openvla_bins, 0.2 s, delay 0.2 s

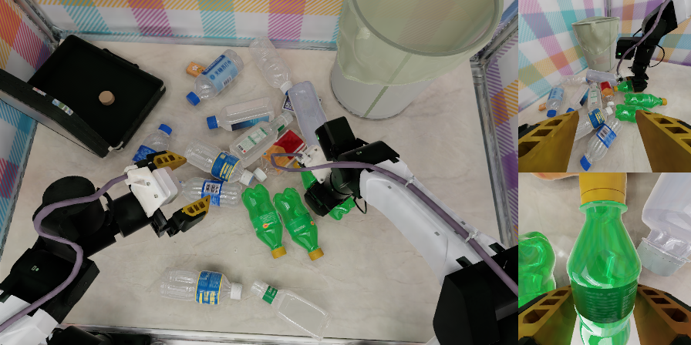R 153 47 746, -5 24 97, 75 -63 20, 58. L -111 15 551, 76 -43 48, 56 81 -17, 71. Camera 753, 0 -30 -95

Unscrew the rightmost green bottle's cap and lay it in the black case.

127 121 110 129 127 126 138 128 128 128 128 128 128 197
